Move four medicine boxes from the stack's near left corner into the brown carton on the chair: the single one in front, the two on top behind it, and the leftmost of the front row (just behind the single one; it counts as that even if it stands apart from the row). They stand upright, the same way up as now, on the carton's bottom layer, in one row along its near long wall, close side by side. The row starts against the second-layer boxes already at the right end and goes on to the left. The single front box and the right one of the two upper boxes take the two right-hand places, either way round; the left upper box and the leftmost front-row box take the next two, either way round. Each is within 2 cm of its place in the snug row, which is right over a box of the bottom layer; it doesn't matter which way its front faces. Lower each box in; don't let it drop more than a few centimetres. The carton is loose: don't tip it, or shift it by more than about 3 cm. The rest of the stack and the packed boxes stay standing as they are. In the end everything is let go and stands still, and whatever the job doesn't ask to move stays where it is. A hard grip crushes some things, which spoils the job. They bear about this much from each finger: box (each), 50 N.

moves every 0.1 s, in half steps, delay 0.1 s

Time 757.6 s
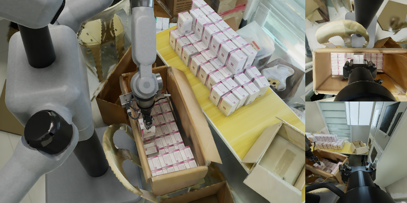C559 R524715283567558547558499419088e385686257 L494770384500600500472500596049e492637454

L497576503e520588514
L494546500
L497546499
L504560499e507568508
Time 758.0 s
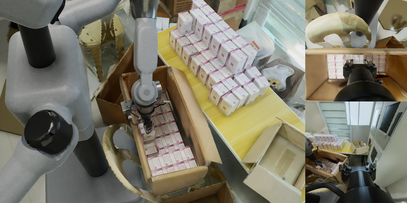C559 R524715283567558547558499419088e385686257 L494781384500600500472500596049e495650455

L499576503e506586510
L496546500
L498546501
L502562499e499562503
